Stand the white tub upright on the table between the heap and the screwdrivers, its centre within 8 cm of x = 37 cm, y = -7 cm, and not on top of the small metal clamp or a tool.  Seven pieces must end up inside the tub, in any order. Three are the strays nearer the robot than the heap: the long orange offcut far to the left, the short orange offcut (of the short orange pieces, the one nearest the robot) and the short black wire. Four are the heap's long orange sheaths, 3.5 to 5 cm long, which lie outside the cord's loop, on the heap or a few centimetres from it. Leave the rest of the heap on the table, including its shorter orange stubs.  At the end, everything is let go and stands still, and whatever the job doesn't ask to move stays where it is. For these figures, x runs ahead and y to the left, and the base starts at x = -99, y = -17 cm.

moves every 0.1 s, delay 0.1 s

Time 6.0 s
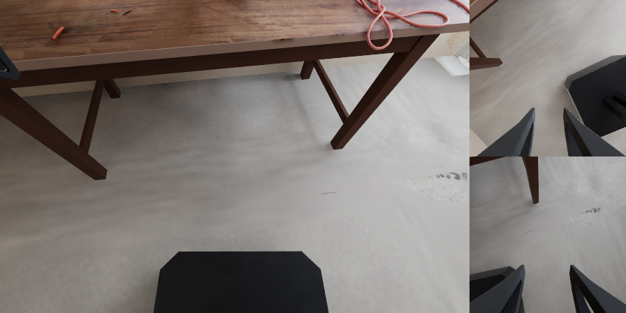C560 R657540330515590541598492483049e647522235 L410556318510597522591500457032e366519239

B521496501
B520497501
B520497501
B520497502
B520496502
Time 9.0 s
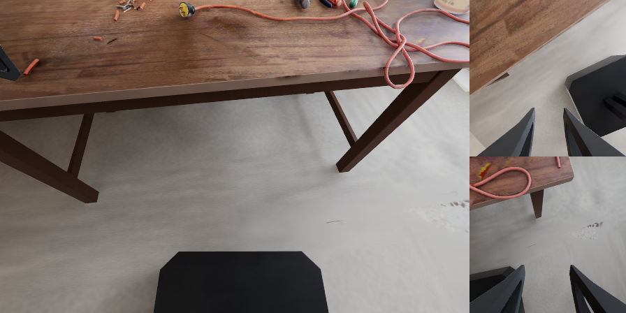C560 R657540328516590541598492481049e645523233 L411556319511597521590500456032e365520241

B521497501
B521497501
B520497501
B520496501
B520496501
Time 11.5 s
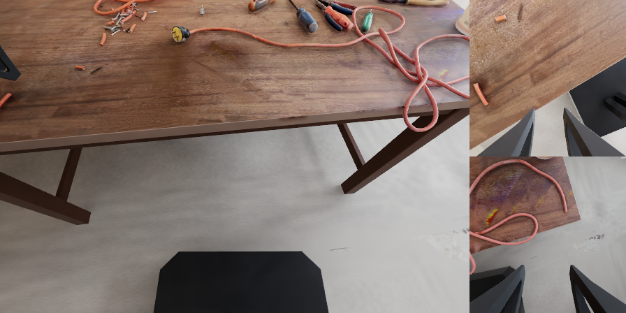C560 R657542325516590541598492480049e644524230 L410558320511597521589500455032e363521243

B520496501
B520496501
B520496501
B520497501
B520497502
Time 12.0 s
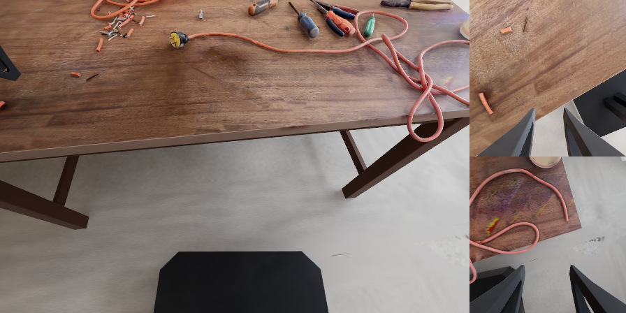C560 R660539323515590541598492481049e649522228 L414555314511597522590500456032e369519236

B520497502
B520497501
B520496501
B520496501
B520496501
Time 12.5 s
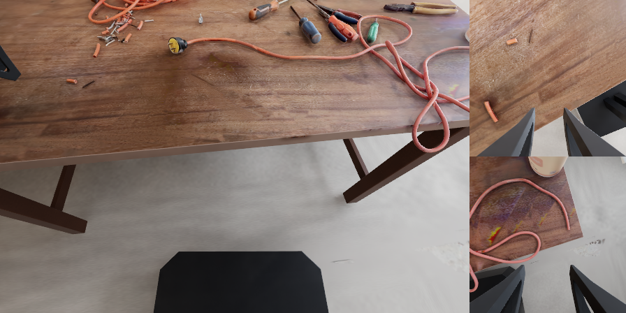C560 R662542328515590541598492481049e651524233 L415558319511597522590500456032e370522241

B521496501
B521496501
B521497501
B520497501
B520497502
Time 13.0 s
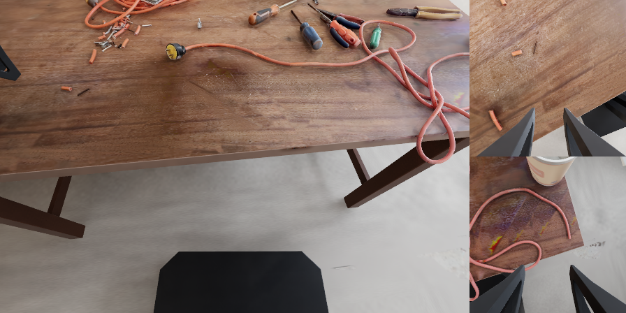C560 R656540331515590541598492482049e645522235 L410556321511597522590500456032e365520242

B520496502
B520496501
B520496501
B520496501
B520497501
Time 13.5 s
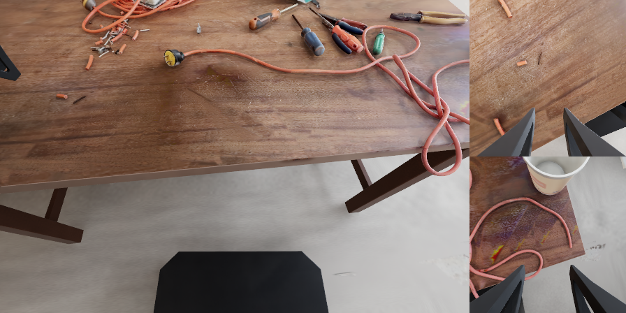C560 R657539327515590541598492481049e646521232 L411555318511597522590500456032e365519239

B520497501
B520497501
B520496502
B520496501
B520496501
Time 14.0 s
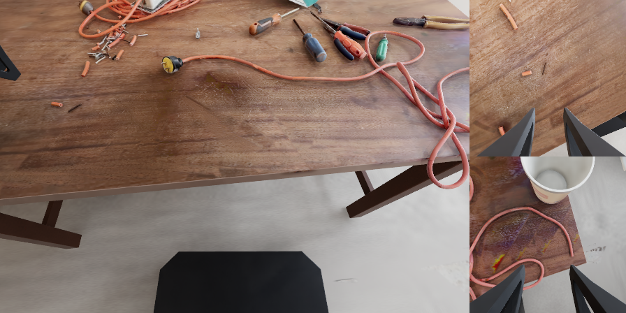C561 R660541328516590541598492481049e648523233 L414557320511597521590500456032e368520242

B520496501
B520497501
B520497501
B520497501
B520496501
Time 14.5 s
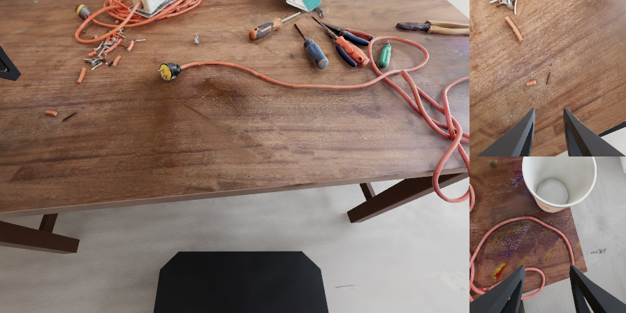C561 R661538321516590541598492480049e648520226 L414554315511597521589500455032e368518237

B520496501
B521496501
B521496502
B521497502
B520497501
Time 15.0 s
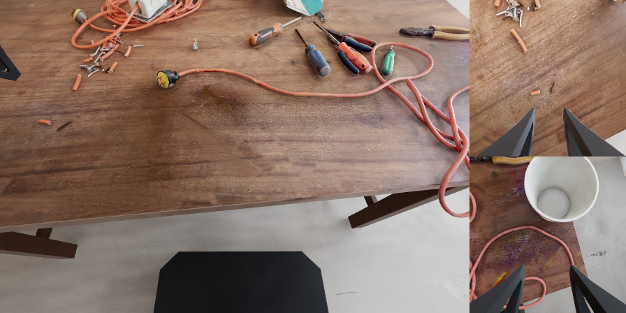C560 R660540331515590541598492482049e649522236 L413555321511597522590500457032e368519242

B520497501
B520496501
B520496501
B520496501
B520496501
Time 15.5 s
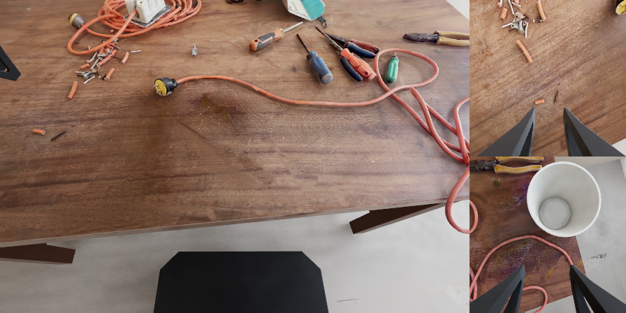C560 R658539329515590541598492482049e647522234 L411555317511597522590500457032e367519239

B520497501
B520497501
B520497502
B520496502
B520496501
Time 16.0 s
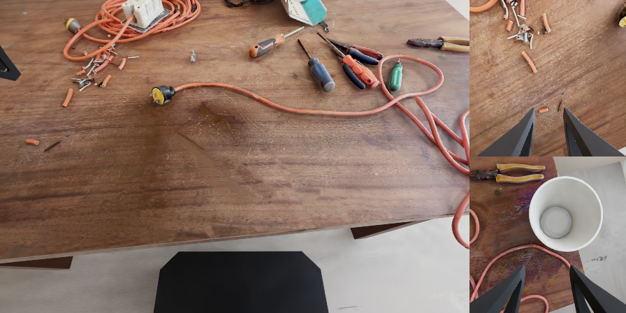C560 R660540328516590541598492481049e648522233 L414555321511597521590500455032e368519244

B520496501
B520496501
B520497501
B520497501
B520497501
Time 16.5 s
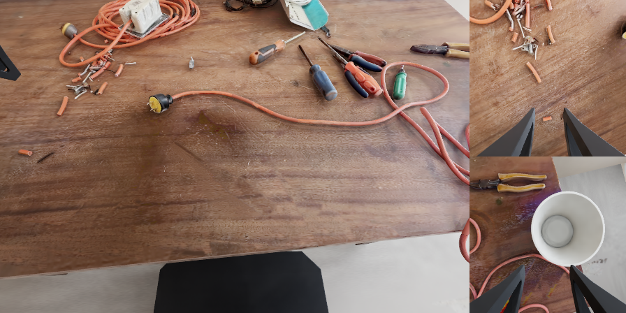C560 R659540332516590541598492481049e647523237 L413556325511597521590500456032e367520247

B520496501
B520496501
B520496501
B520496501
B520497501
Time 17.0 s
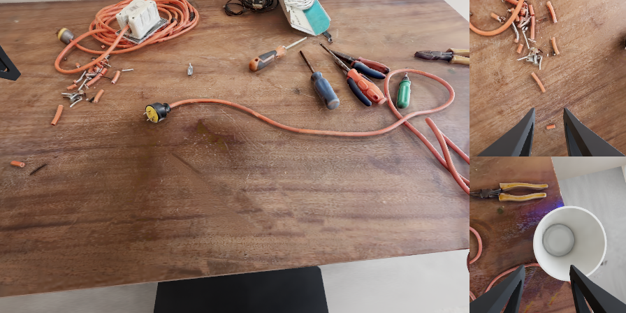C560 R656540333515590541598492483049e646522238 L410556321510597522591500458032e366520242

B521497502
B521497501
B521496501
B520496501
B520496501
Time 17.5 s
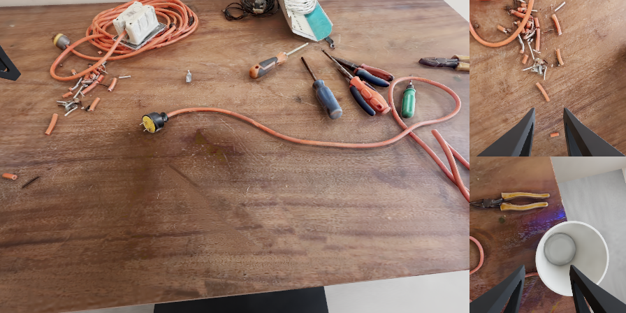C561 R660540330515590541598492482049e648522235 L413556320511597522590500456032e368519242

B520496502
B520497502
B520497501
B520497501
B515497501
